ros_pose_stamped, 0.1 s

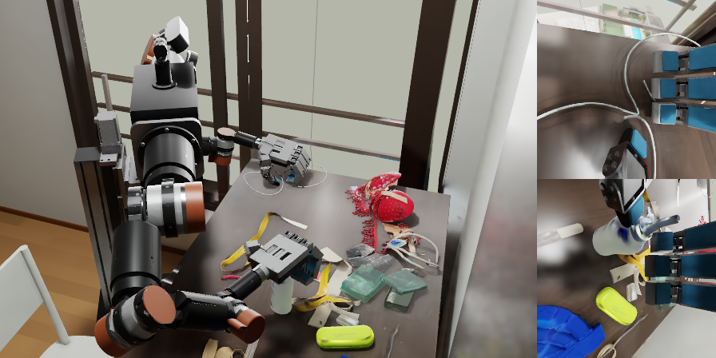R 285 -418 173, 15 9 -98, -98 -8 -15, 14, tips -98 -68 134, -93 -102 130, -59 -104 114, -35 -121 111. L 396 237 15, 8 20 -98, 100 -1 8, 19, tips -99 70 133, -90 100 126, -63 114 123, -36 128 116. Camera 68 -1616 1316, 12 82 -56, 99 -14 0
right_pose: {position: {x: 0.2854, y: -0.4176, z: 0.1734}, orientation: {x: -0.736, y: 0.671, z: -0.023, w: 0.084}}
right_gripper: {position: 0.0136}
right_thumb: {thumb_x: -0.0981, thumb_y: -0.0682, thumb_z: 0.1341}
right_index: {index_x: -0.0929, index_y: -0.1019, index_z: 0.1298}
right_middle: {middle_x: -0.0593, middle_y: -0.1042, middle_z: 0.1144}
right_ring: {ring_x: -0.0347, ring_y: -0.1205, ring_z: 0.1112}
left_pose: {position: {x: 0.3957, y: 0.2374, z: 0.0153}, orientation: {x: -0.704, y: -0.702, z: -0.100, w: 0.042}}
left_gripper: {position: 0.0192}
left_thumb: {thumb_x: -0.0994, thumb_y: 0.0698, thumb_z: 0.1326}
left_index: {index_x: -0.0899, index_y: 0.1005, index_z: 0.1260}
left_middle: {middle_x: -0.0630, middle_y: 0.1141, middle_z: 0.1229}
left_ring: {ring_x: -0.0363, ring_y: 0.1276, ring_z: 0.1163}

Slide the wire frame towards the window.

right_pose: {position: {x: 0.2854, y: -0.4175, z: 0.1735}, orientation: {x: -0.736, y: 0.671, z: -0.023, w: 0.085}}
right_gripper: {position: 0.0122}
right_thumb: {thumb_x: -0.0984, thumb_y: -0.0680, thumb_z: 0.1342}
right_index: {index_x: -0.0933, index_y: -0.1024, index_z: 0.1301}
right_middle: {middle_x: -0.0594, middle_y: -0.1044, middle_z: 0.1145}
right_ring: {ring_x: -0.0348, ring_y: -0.1206, ring_z: 0.1113}
left_pose: {position: {x: 0.3979, y: 0.2356, z: 0.0105}, orientation: {x: -0.701, y: -0.706, z: -0.093, w: 0.042}}
left_gripper: {position: 0.0092}
left_thumb: {thumb_x: -0.0988, thumb_y: 0.0737, thumb_z: 0.1297}
left_index: {index_x: -0.0835, index_y: 0.0900, index_z: 0.1166}
left_middle: {middle_x: -0.0571, middle_y: 0.1036, middle_z: 0.1132}
left_ring: {ring_x: -0.0313, ring_y: 0.1176, ring_z: 0.1057}
